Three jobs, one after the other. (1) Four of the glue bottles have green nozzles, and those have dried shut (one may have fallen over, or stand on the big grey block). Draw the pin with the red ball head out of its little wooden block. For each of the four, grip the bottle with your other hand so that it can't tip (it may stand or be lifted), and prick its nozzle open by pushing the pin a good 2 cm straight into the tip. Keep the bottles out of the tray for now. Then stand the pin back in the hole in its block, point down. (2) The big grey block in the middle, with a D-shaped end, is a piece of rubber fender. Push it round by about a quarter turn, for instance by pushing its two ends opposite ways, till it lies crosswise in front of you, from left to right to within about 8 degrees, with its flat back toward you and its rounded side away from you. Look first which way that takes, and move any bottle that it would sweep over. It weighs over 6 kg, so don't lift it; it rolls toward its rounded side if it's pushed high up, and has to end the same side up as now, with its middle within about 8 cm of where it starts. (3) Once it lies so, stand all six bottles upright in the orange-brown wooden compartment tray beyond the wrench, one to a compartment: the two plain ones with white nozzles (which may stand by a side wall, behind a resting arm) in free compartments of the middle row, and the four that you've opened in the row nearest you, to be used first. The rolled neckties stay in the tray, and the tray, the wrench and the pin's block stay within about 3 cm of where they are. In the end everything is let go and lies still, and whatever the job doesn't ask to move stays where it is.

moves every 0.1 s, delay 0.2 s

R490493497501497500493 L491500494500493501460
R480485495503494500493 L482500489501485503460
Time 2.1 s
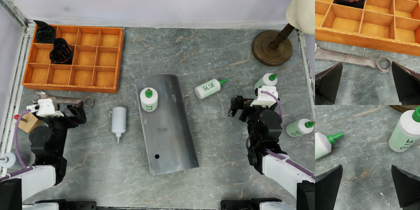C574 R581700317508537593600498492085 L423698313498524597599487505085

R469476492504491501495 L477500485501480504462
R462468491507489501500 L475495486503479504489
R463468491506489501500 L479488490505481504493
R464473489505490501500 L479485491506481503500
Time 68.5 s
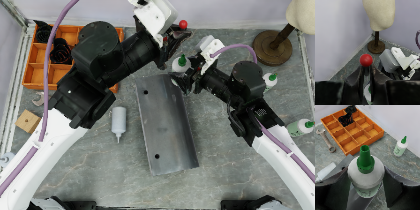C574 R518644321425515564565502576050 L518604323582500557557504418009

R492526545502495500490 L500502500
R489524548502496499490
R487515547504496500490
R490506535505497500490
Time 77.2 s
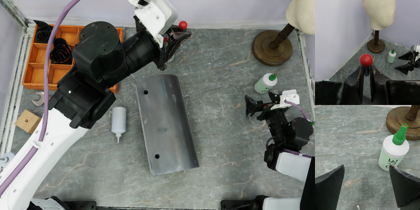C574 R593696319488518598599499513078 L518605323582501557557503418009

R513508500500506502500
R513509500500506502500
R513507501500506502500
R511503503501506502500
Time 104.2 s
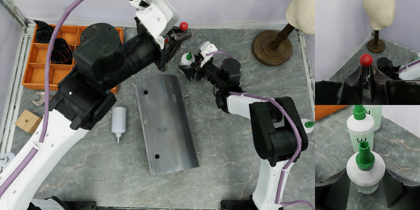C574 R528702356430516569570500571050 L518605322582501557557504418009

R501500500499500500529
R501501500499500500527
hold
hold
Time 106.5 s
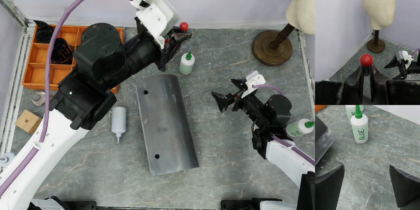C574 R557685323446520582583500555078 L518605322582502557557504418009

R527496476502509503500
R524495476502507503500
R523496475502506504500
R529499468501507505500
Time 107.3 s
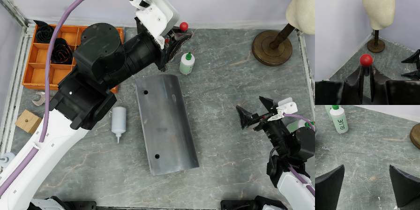C574 R578681308464513593593497536078 L518605322582502557557504418009

R520507471498505506500
R516508472497503507500
R517511471496503508500
R522513465495504509500
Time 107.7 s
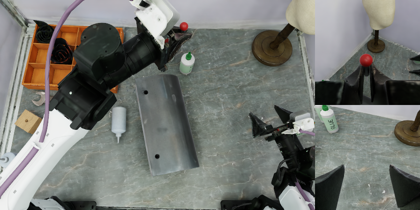C574 R587679299473508596596496528078 L518605322582502557557504418009

R517513471495503508500
R513513472496502509500
R514516472496502509500
R521518468496504509500
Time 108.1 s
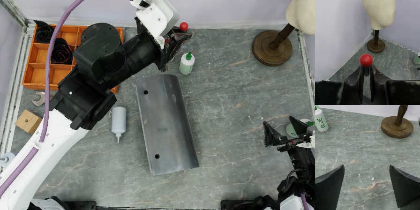C574 R597679292481506598598497519078 L518605322582502557557504418009

R516515474497503508500
R514516477497501507500
R516519478497502507500
R524521475497505507500
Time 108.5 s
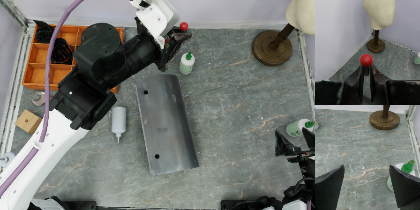C574 R607680283490506599599500510078 L518605322582502557557504418009

R519517480498504506500
R517520490497503503500
R517520498497503500500
R521522502496504499500
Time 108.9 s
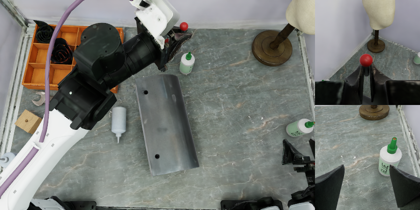C574 R615686276499508600600505501078 L518605322582502557557504418009

R524520502497506497500
R521511502498505495500
R520505503499505492500
R518505504498504493500
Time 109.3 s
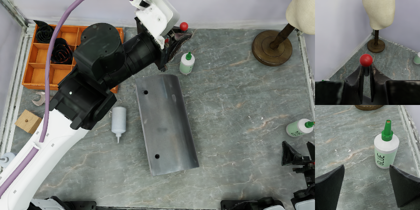C574 R618694276501513599600509498078 L518605322582502557557504418009

R516507504498504495500
R514508504498504497500
R512507504498503497500
R511507504498503497500
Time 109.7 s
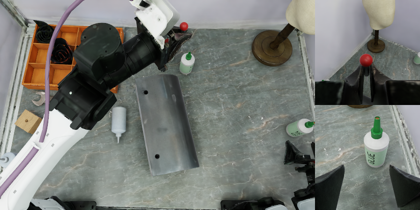C574 R622696277506514599600504493078 L518605322582502557557504418009

R511507504498503497500
R510506505499502498500
R508504504
R506501503
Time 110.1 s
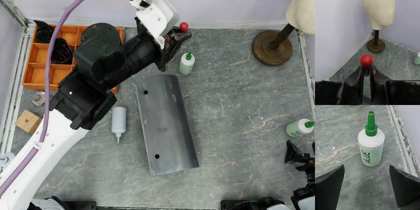C574 R624698277509516598600502491078 L518605322582502557557504418009

R505499503
R504500503
R503501502
R502501502
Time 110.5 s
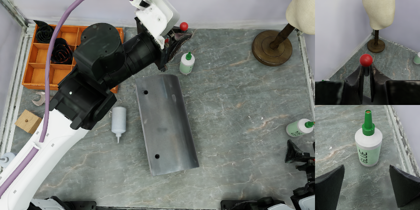C574 R625699277510515598600501490078 L518605322582502557557504418009

hold
hold
hold
hold
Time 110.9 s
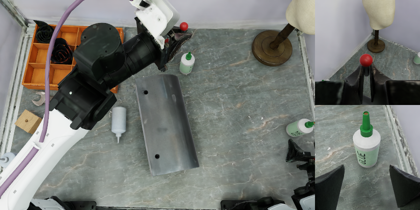C574 R626699278510515598600500490078 L518605322582502557557504418009

hold
R500502504
R500502508
R501502512
R503500514
R506498515
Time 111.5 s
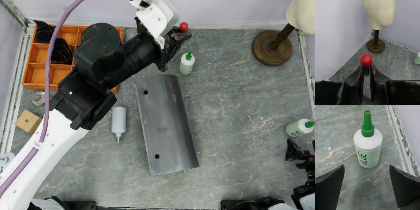C574 R625700280508517598600501492078 L518605322582502557557504418009

R506498516
R507498516
R506498517501503499500
R507498516501503499500
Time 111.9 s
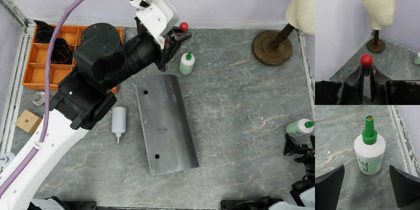C574 R625701284507517598600502493078 L518605322582502557557504418009

R507497515501503499500
R507497512501503499500
R506497509
R505497508
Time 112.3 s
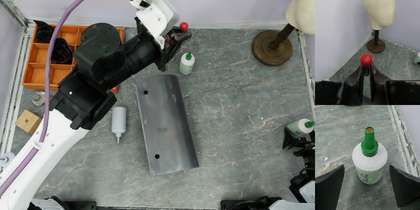C574 R626702290508518598600501492078 L518605322582502557557504418009

R504498508
R504498509
R503498509
R504497506
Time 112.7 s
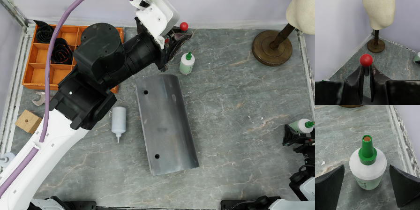C574 R626702292508518598600501491078 L518605322582502557557504418009

R503496503
R503496501
R502496500
R502496500
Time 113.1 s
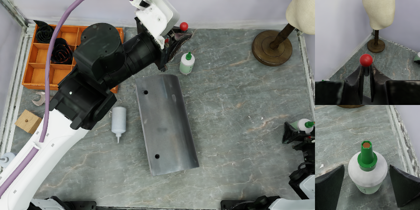C574 R627703294509518598600501491078 L518605322582502557557504418009

R502496500
R501497500
R501497500
hold
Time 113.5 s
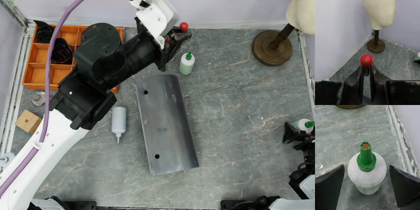C574 R627702294509517598600501490078 L518605322582502557557504418009

hold
hold
R500500500500500500460
R500500500500500500460
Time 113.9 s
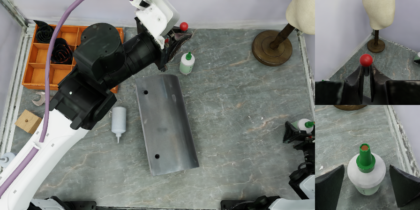C574 R627702294510517598600501490078 L518605322582502557557504418009

R500500500500500500460
R500500500500500500460
R499500500500500500460
R499500500500500500460
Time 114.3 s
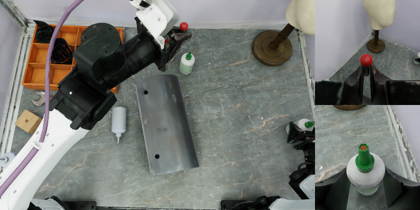C574 R627702294510517598599501490050 L518605322582502557557504418009

R502482501502500497490
R504464502503500495490
R500446503504499495490
R497434505504498495490
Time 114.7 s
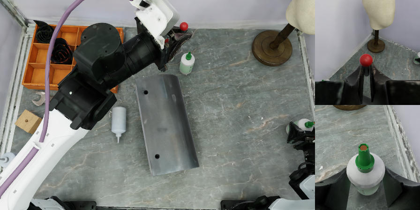C574 R627701294510517598599501490050 L518605322582502557557504418009

R477442509502494498490
R457457512498490503490
R446479513496489506490
R449491512495490507490
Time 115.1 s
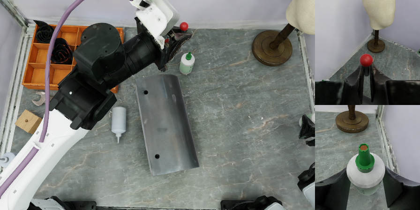C574 R623677297507508599599490494050 L518605322582502557557504418009

R457495511496493506490
R474498507496496505490
R474493507498496503490
R472489509500496501490
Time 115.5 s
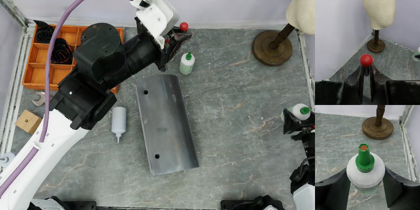C574 R606675300492511599600496508050 L518605322582502557557504418009

R463484512501494500490
R470483510502494499490
R474482510502496499490
R474480511502496499490
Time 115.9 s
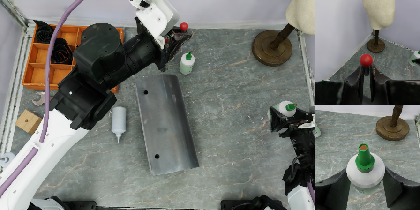C574 R594674302483513598599498517050 L518605322582502557557504418009

R467476514503494499490
R472475512504494499490
R475473512505495499490
R474473513504496499490
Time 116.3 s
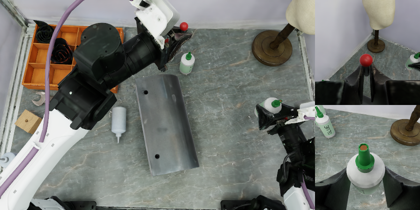C574 R583672305475515596597499525050 L518605322582502557557504418009

R464470514505493499490
R472472512505494499490
R475471512505495499490
R475472513504495500490
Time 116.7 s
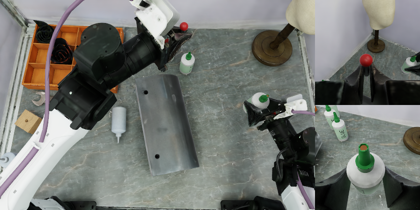C574 R572668307466514593594499534050 L518605322582502557557504418009

R466469515503493500490
R471473512503494500490
R473473512503494500490
R473474512503494500490
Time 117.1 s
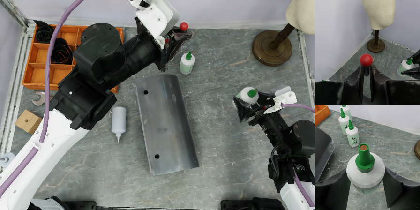C574 R563663310459514590591499542050 L518605322582502557557504418009

R464471514503492500490
R471473512504493500490
R471472512504493500490
R470473512504493500490
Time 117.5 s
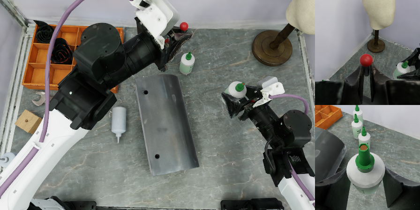C574 R553659312451515586587499550050 L518605322582502557557504418008

R461470514504490500490
R469473510504492500490
R470473510504492501490
R468474510504491500490
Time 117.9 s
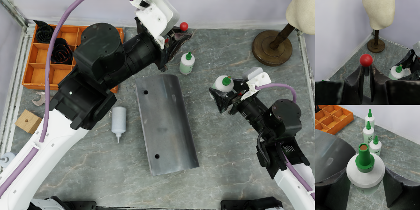C574 R543656315443516581582500557050 L518605322582502557557504418009

R458471512504488500490
R467475509504491500490
R467475509504491500490
R467476508504490500490
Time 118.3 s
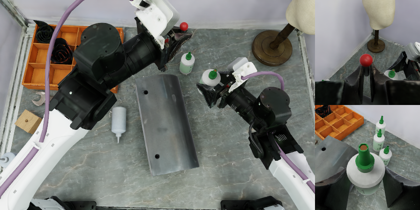C574 R532652318436516575576500565050 L518605322582502557557504418009

R463475510504489500490
R469478508504490500490
R475480506503492500490
R479480506503494500490
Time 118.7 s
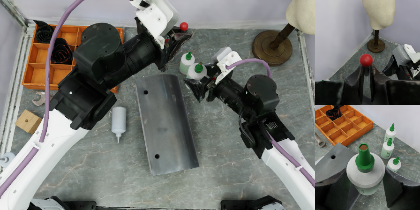C574 R523649320430518570571501571050 L518605322582502557557504418009

R479479506503494500490
R480480505503494500490
R483482504503495500490
R487484503504496500490
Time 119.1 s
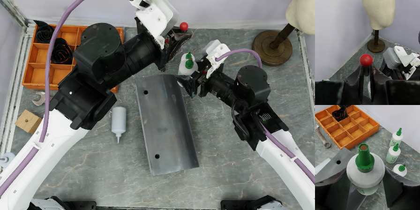C574 R518648322428519566568502573050 L518605322582502557557504418009

R487482505504497500490
R486479507504497500490
R488478508504498500490
R492480506505498500490
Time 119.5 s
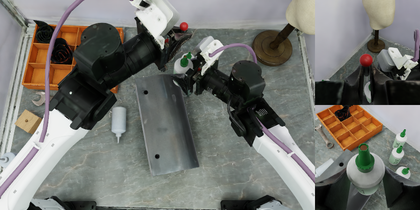C574 R515647323426521564566503575050 L518605322582502557557504418009

R496484503505499500490
R497486502505499500490
R497485503505499501490
R497484503506499501490
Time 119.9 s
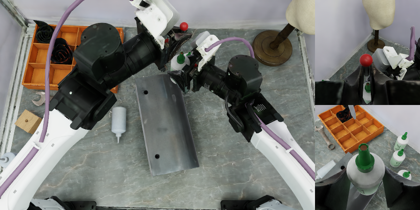C574 R514646323426522564566504575050 L518605322582502557557504418009

R497485503505499501490
R497488502505499500490
R498492501504499500490
R499496501
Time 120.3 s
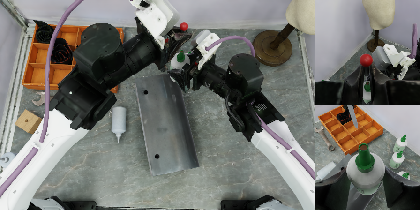C574 R514644324426520564566502575050 L518605322582502557557504418009

hold
hold
hold
hold
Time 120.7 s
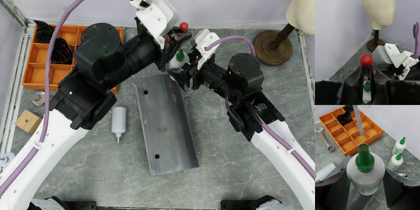C574 R513642324425519564565500576050 L518605322582502557557504418009

hold
hold
hold
hold
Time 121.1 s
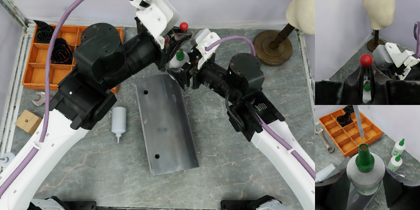C574 R513642324425518564565500576050 L518605322582502557557504418009

R500502500
R500502500
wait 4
L500503500499500500492
L501506500
L501509500498500501492
L501510500
L500508500498500501492
L501510501
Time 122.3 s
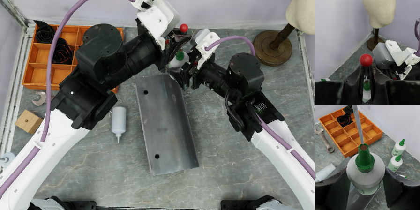C574 R513642324425518564565500576050 L518607322582503557557503418009

L501511501498500501492
L501513501497500502492
L500512500497500502492
L500514500497500502492
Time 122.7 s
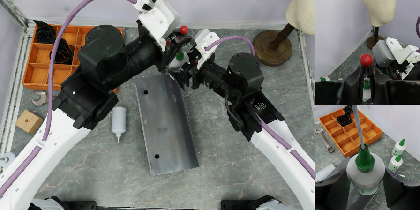C574 R513642324425518564565500576050 L518609323582504557557503418009

L500517500496500502492
L501519500496500503492
R501498499 L500520500495500503492
R500497499 L500521499495500504492
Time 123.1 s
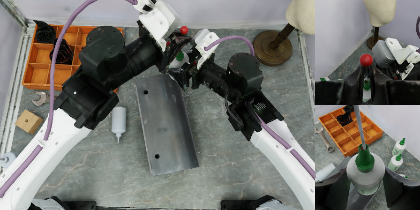C574 R513643324425519564565500576050 L519610323582504557557503418009

R500497499 L500521499495500504492
R500497499 L500520499494500504492
R500496499 L499519499494500504492
R500496500 L499519499494500504492
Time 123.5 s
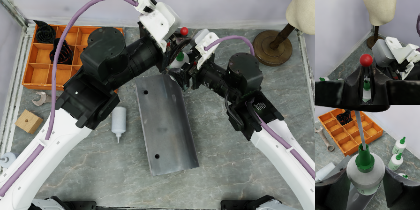C574 R513643324425520564565501576050 L519611323582504557557503418009

R500496499 L499519499495500504492
R500496499 L500519499495500504492
R500496500 L499518499495500504492
R500493500 L499515499495500503492
R499492500 L499512499496500503492
R500492501 L499511499496500502492
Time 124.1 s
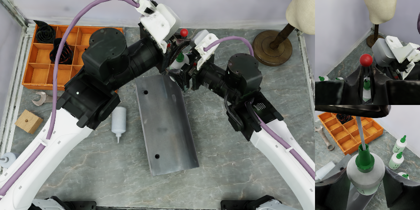C574 R513644324425521563565501576050 L519613323582506557557502418009

R500493501 L500506499
R501493502 L500503499
R501493502
R501493502
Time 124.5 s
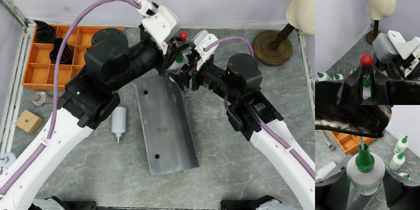C574 R513644324424520562564501577050 L518615323582509557557501418009

R501493501 L501502499
R501494501 L501504499499500500492
R501495501 L501506499
R501495501 L501506499499500501492
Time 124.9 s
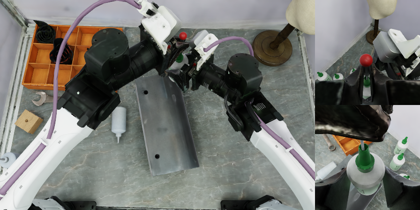C574 R512644324424520562564501577050 L518616323582510557557501418009

R501496501 L501503499
R501496501
R501496501
R501496501
